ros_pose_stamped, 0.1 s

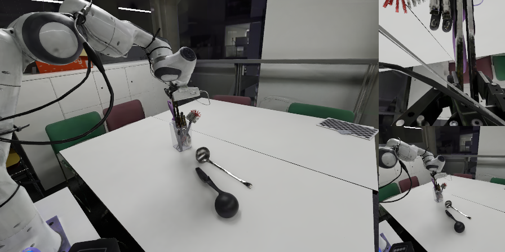R 753 154 330, 31 68 -67, -92 39 -3, 29. Camera 105 -588 587, 65 64 -42, 68 -73 -6
pose: {position: {x: 0.7531, y: 0.1541, z: 0.3300}, orientation: {x: -0.510, y: 0.757, z: 0.213, w: 0.348}}
gripper: {position: 0.0286}

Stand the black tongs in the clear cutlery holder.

pose: {position: {x: 0.7466, y: 0.1470, z: 0.2975}, orientation: {x: -0.507, y: 0.761, z: 0.203, w: 0.350}}
gripper: {position: 0.0005}
